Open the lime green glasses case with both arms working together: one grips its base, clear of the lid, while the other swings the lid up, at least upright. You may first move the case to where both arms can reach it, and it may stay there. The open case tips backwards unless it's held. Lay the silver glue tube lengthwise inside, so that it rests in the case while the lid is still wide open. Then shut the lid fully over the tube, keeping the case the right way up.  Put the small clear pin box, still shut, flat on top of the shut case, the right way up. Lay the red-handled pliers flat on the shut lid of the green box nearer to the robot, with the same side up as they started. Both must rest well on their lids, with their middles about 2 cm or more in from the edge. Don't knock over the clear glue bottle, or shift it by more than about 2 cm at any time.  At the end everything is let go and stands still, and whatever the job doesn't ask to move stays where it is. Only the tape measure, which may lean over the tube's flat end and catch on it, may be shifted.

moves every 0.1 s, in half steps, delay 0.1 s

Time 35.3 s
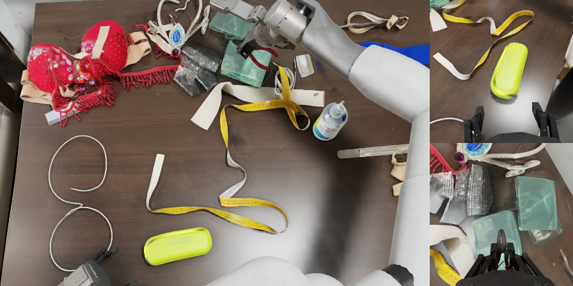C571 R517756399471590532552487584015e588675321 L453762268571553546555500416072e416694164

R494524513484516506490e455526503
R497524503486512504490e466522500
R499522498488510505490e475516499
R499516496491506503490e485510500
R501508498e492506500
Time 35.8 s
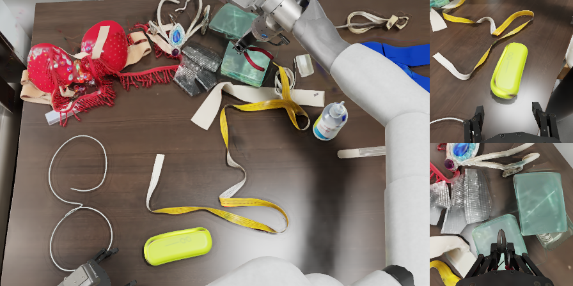C571 R516761401470592524561499579015e579680321 L453762268571553546555500416072e416694164

hold
hold
hold
hold
R496532501501498498490
R493560502501496498490
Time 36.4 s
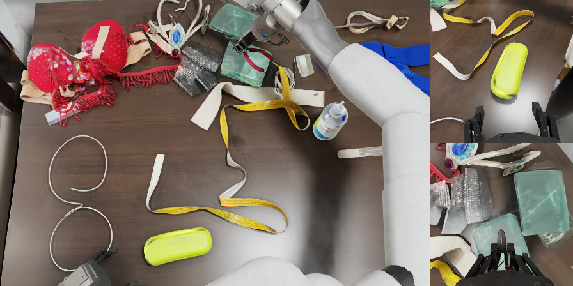C571 R515762402470593523561500579015e578681321 L453762268571553546555500416072e416694164

R496554499
R502528499
R501512502
R500510500
R500508500
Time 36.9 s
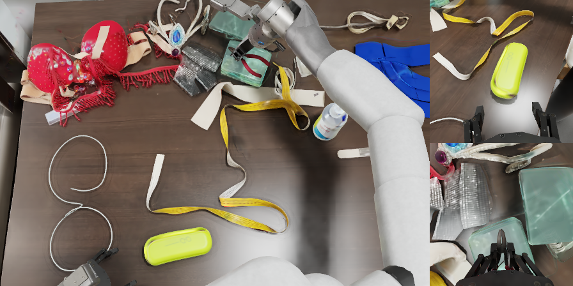C571 R515770402470593522560500580015e572683321 L453762268571553546555500416072e416694164

R502504501500498500521
R502502501500498500521
R502500501500500500516
hold
hold
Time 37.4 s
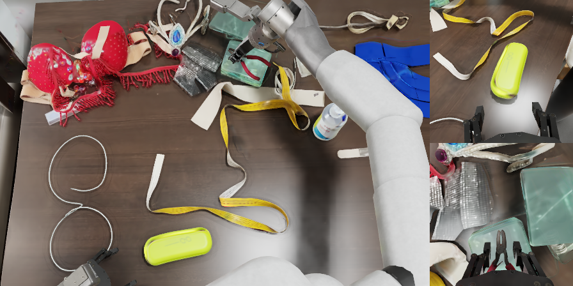C571 R515771402470593522560500580033e572683321 L453762268571553546555500416072e416694164

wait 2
R502476499500500500505
R503450497500500500505
R507430498502500501519
R510426495502500501517
R507454496501500502511
